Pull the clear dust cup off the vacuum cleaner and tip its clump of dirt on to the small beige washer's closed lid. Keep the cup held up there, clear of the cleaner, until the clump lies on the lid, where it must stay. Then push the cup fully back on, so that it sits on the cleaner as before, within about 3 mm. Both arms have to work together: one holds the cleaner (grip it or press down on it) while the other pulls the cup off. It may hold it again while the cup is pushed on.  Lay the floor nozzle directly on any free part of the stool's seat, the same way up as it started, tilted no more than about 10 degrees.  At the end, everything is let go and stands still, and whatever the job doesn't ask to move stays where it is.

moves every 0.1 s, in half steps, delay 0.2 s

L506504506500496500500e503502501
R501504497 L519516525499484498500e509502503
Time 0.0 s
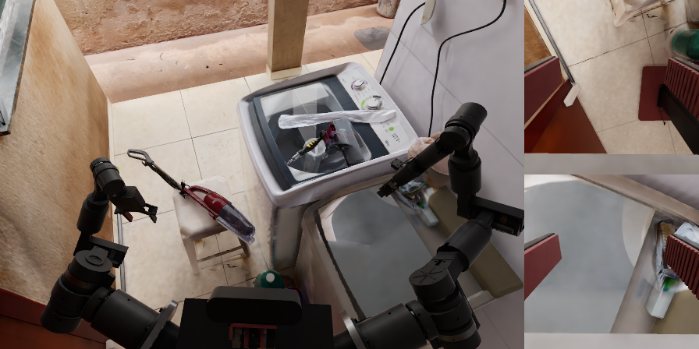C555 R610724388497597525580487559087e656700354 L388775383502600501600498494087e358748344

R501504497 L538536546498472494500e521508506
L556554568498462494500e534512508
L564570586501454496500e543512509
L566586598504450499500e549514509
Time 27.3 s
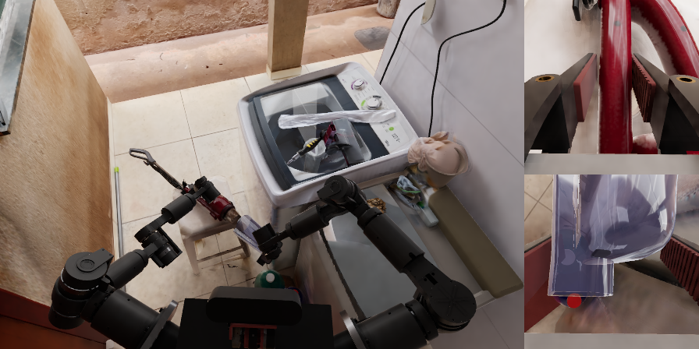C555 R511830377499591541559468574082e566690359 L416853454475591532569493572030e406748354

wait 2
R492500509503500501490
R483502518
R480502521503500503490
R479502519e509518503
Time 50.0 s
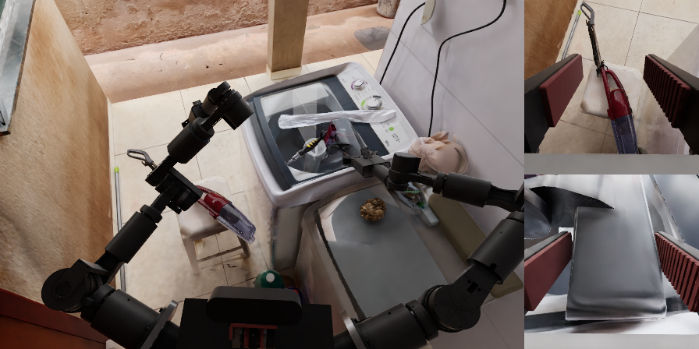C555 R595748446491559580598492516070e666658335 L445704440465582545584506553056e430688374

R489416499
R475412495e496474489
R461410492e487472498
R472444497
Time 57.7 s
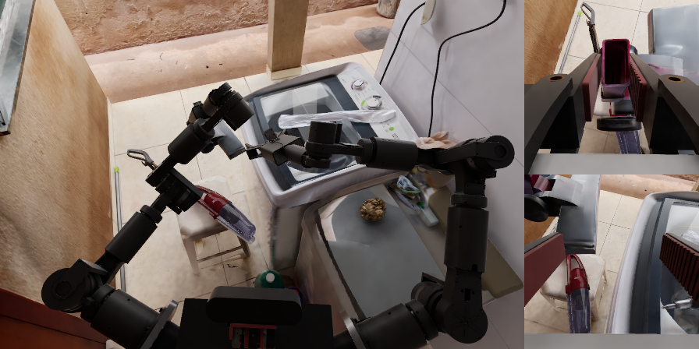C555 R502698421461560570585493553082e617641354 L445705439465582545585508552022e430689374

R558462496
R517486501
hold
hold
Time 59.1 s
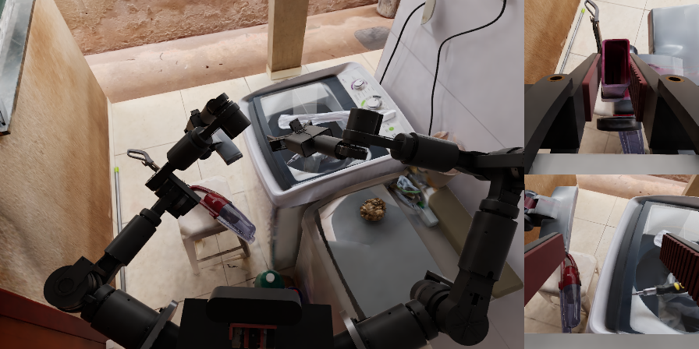C555 R517687419461559571585494552082e632639349 L442712437463582544584508554022e427696374

L492516494
L489520493500498500490
L485526492
L485526492500496500490
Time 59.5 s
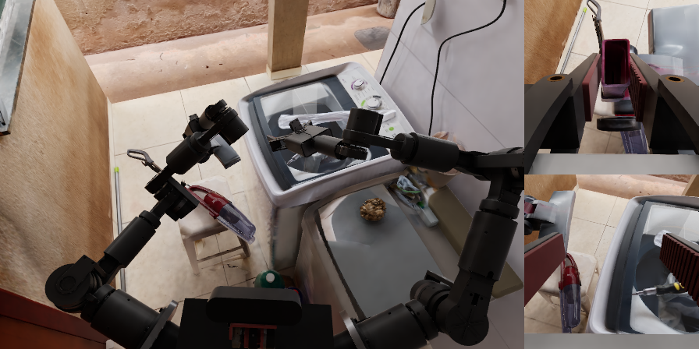C555 R517687419461559571585494552082e632639349 L440715436462581544583509555022e426700374

L487524492
L487524492498498501490
L485524492500496500490
L485524492
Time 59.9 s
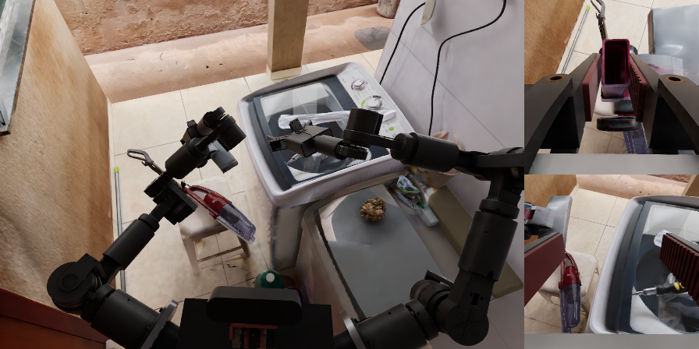C555 R517687419461559571585494552082e632639349 L437721434461581543582509557022e423706374

L490516495
L492516494499498503490
L489520493
L487524492500498500490e481518500
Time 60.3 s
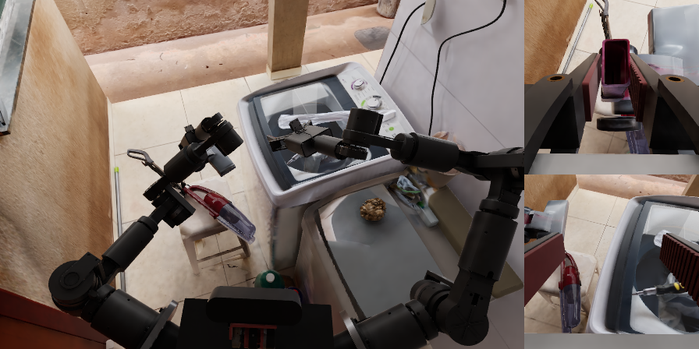C555 R517687419461559571585494552082e632639349 L434725433460581542581509558022e421710374

L485526492
L483524493499498503490
L485526492498496501490
L487524492
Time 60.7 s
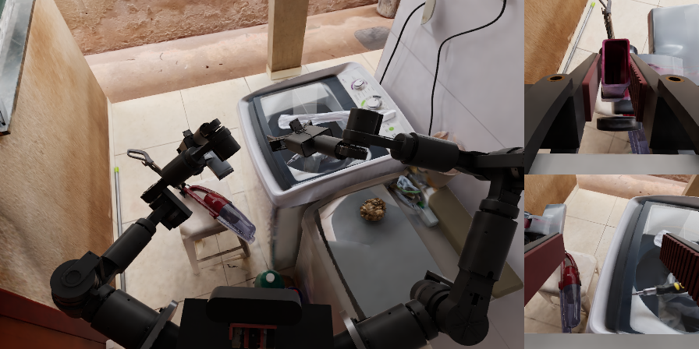C555 R517687419461559571585494552082e632639349 L432729431460581542580509559022e419713373

L487524492500498500490
L490516495
L490516495501498502490
L487520494
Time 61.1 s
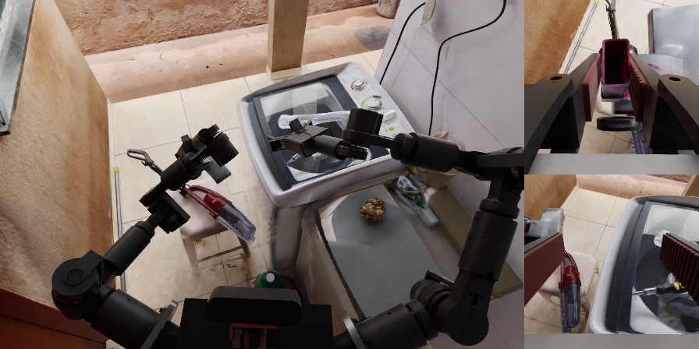C555 R517687419461559571585494552082e632639349 L429734430458581541579510561022e416718372

L487524492500496500490
L487524492
L485526492498498501490
L484526490
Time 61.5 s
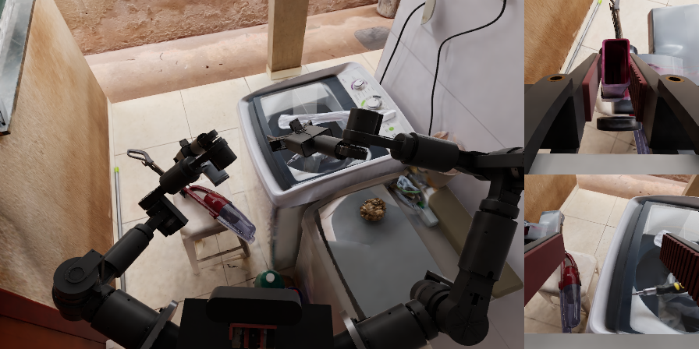C555 R517687419461559571585494552082e632639349 L426738428457581540578510562022e414722371

L484524490501496502490
L487524492
L492516494
L492516494
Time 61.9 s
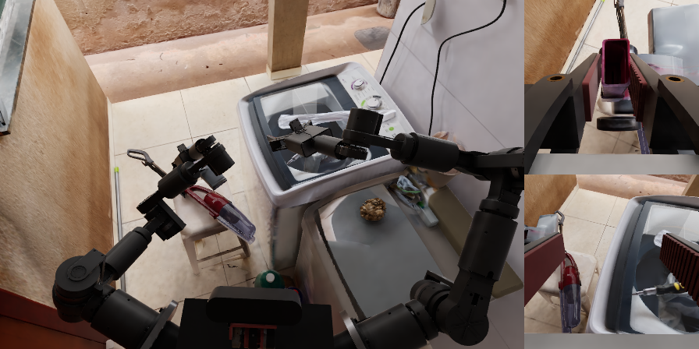C555 R517687419461559571585494552082e632639349 L423743426456581539576511564022e412726370

L487520494500498500490
L485524492498496501490
L487526492
L487526492500498500490
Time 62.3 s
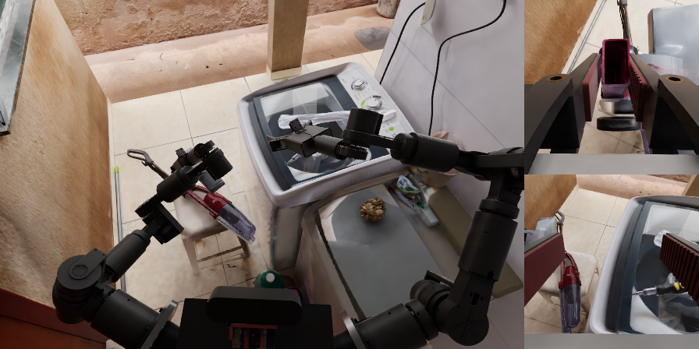C555 R517687419461559571585494552082e632639349 L421747425455581538575511565022e410729368

L485524492500496500490
L485524492
L487526492
L492516494
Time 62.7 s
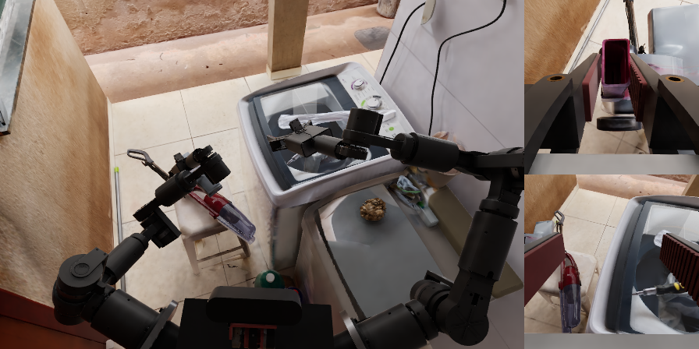C555 R517687419461559571585494552082e632639349 L418752423454581537574512566022e408733367

L492516494501498502490
L490520495
L487526494500498500490e481510494
L487526494500496500490e481510494
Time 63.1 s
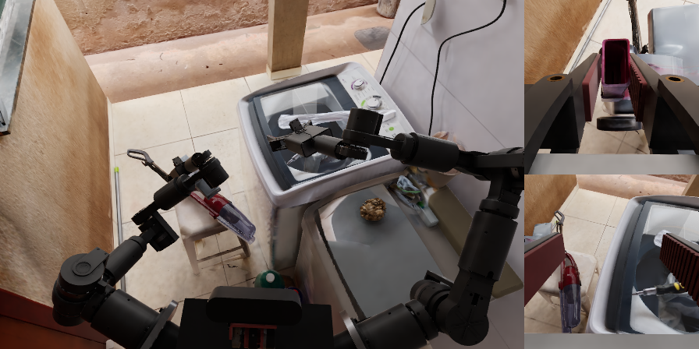C555 R517687419461559571585494552082e632639349 L416756422453580537573512567022e405736365

L487524494
L487526492
L487526492498498501490
L487526494
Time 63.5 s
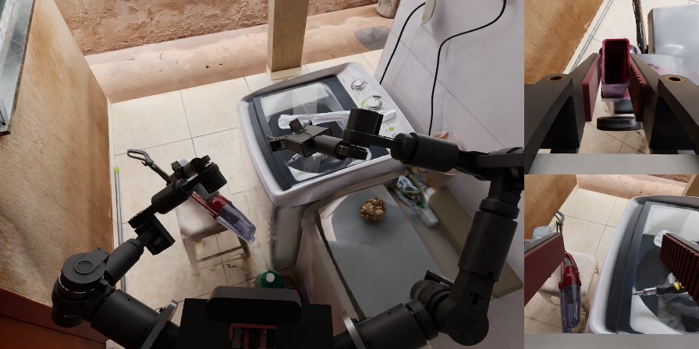C555 R517687419461559571585494552082e632639349 L414761421453580536572512568022e402739363

L492516496
L492516494500498500490
L492522494
L490528495501498502490
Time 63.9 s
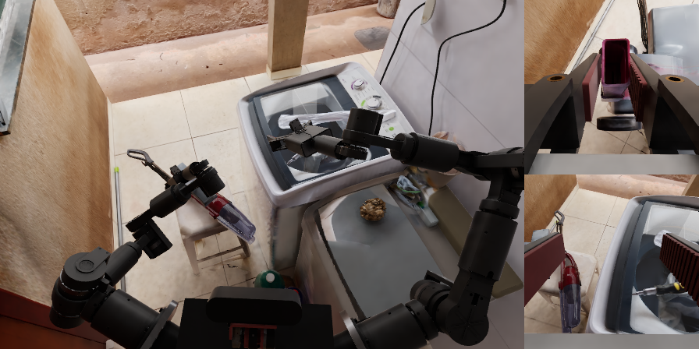C555 R517687419461559571585494552082e632639349 L412766419452581535571513569022e399742361

L490526495
L489526493500496500490
L489528493
L490528495
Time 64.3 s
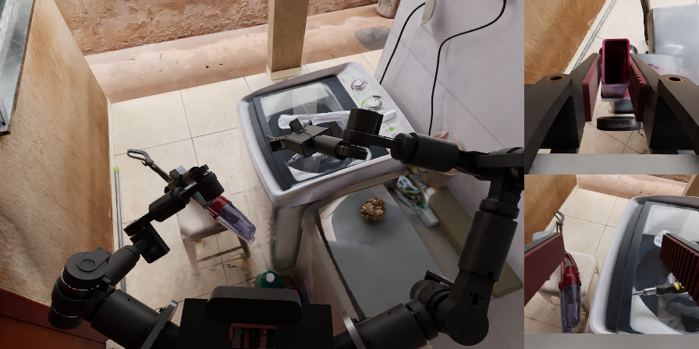C555 R517687419461559571585494552082e632639349 L410771418451580535570512570022e397745358

L490526495498498501490
L492516496
L494516496
L494524496
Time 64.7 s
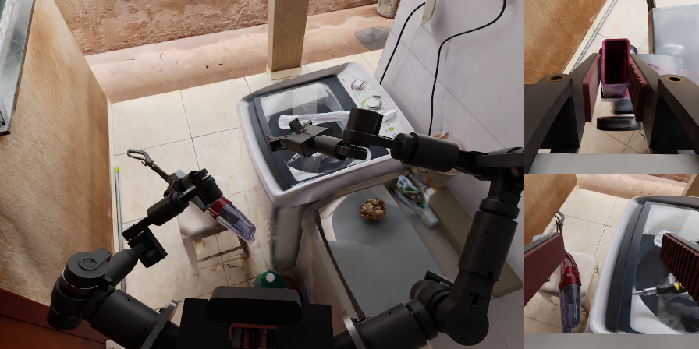C555 R517687419461559571585494552082e632639349 L408776417451580533569513571022e395747355

L492528494501498502490
L490528495
L492528496
L492528496
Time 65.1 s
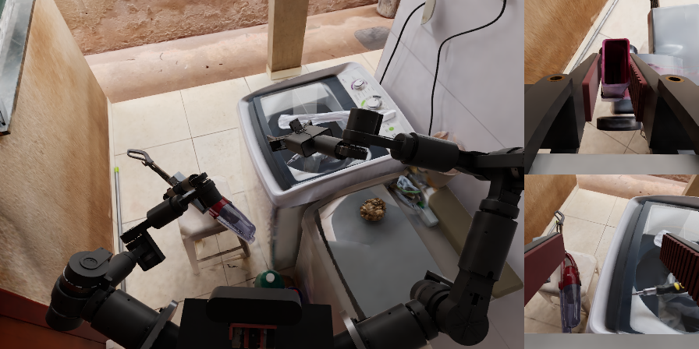C555 R517687419461559571585494552082e632639349 L406781416450580533568513572022e393749353

L492528494500498500490
L492528494
L495516497
L495518497
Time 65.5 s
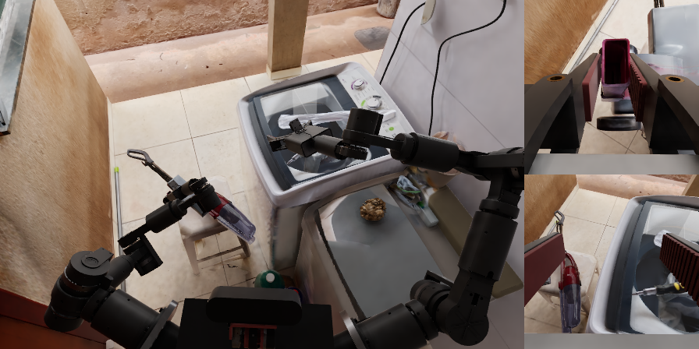C555 R517687419461559571585494552082e632639349 L405786416450580533568513573022e391752351

L495524497500498500490
L494528496
L494528496
L492530496
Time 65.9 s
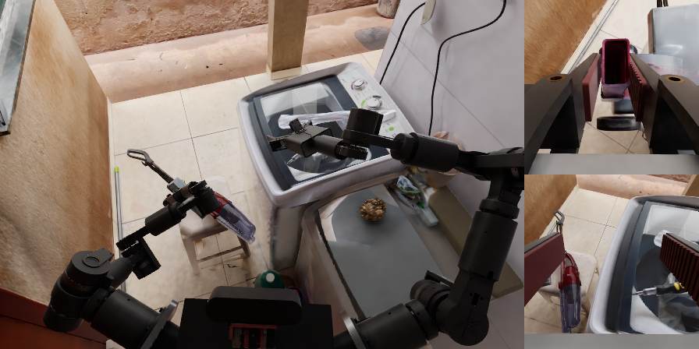C555 R517687419461559571585494552082e632639349 L404791415449580533567513573022e389753348

L493530498500498500490
L495528497
L494528496
L497518497
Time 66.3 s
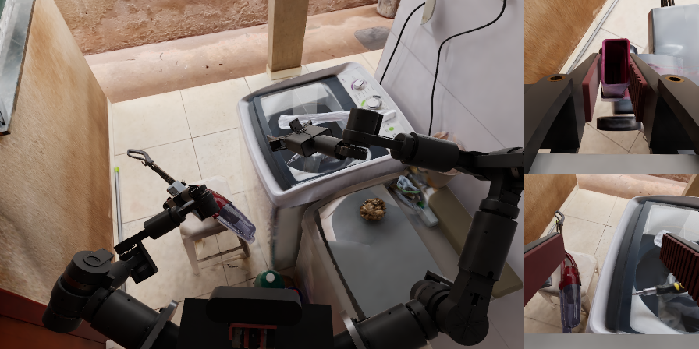C555 R517687419461559571585494552082e632639349 L402797415449580532566513574022e388755346

L497518499499498503490
L497524499
L497528497
L497528497
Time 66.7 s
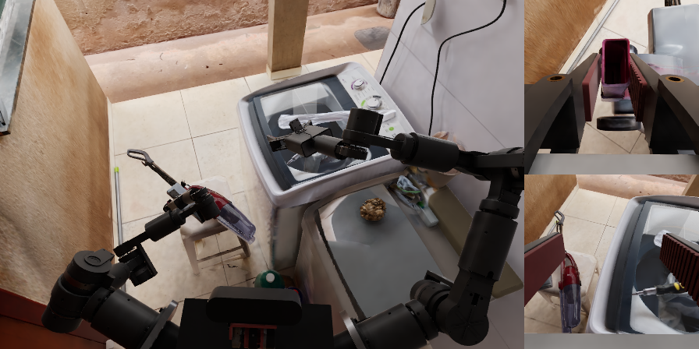C555 R517687419461559571585494552082e632639349 L402801414448579531565514574022e387756344

L496528499
L497528499
L497530497
L497530497
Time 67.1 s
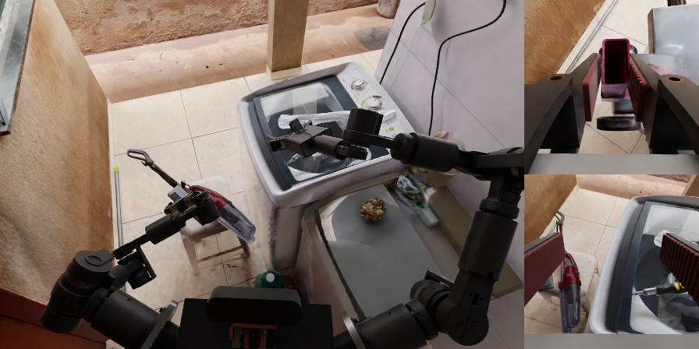C555 R517687419461559571585494552082e632639349 L401807414448579531565513574022e387758342

L497518499
L498516501
L500524500500498500490
L499528498
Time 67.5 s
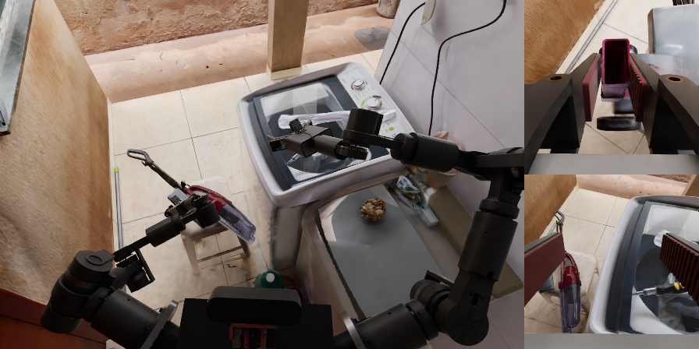C555 R517687419461559571585494552082e632639349 L400812414447579531565514575022e386759340

L499528498
L500530500
L500530500
L497528499
